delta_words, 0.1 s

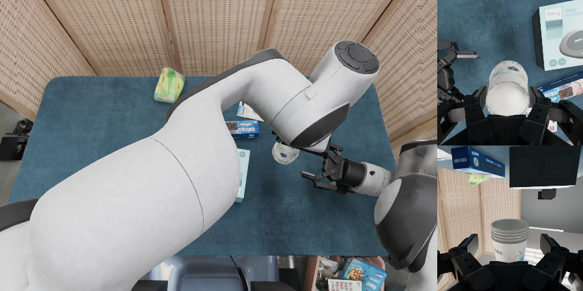R 268 687 226, -94 0 33, -33 -1 -94, 85. L 205 604 248, 1 100 0, -94 1 33, 58. Camera 857, 1 93 36, 100 -1 0

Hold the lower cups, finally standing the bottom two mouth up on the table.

R left 18 up 1 away 5 tipaway 0 L up 1 near 1 tipaway 0 close 1
